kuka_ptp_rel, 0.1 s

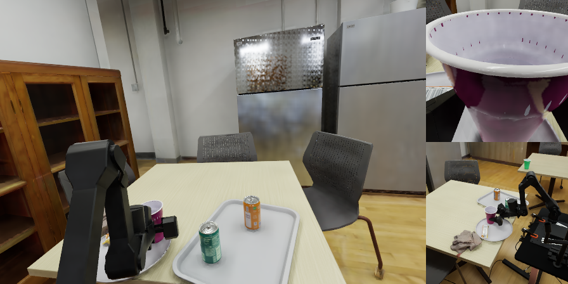R joints 22 131 32 84 0 -2, 411 168 66, 89 36 -27, 39 -92 4, 72. Camera -96 -251 479, 92 32 -24, 30 -95 -10

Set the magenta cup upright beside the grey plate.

PTP_REL {A1 -0.01, A2 -0.38, A3 0.11, A4 -0.47, A5 0.13, A6 -0.11}
GRIP(69.1)
